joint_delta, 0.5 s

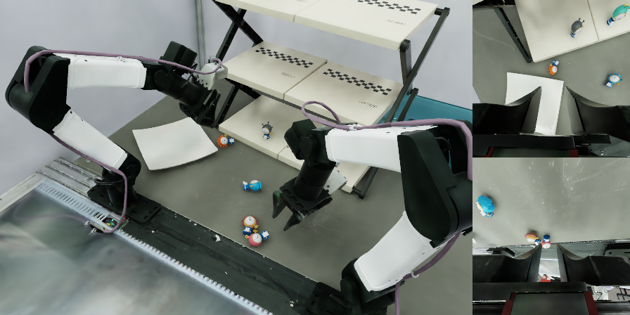R joints 53 76 45 -46 -2 75, 116 -88 65, 8 20 -98, -37 -90 -21, 35. L joints -11 60 39 -21 9 11, 288 234 126, 68 -28 -68, -41 -91 -3, 51. Camera -395 -261 700, 65 38 -65, 51 -86 0

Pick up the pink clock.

R558582571423522608499 L506595446650515490501
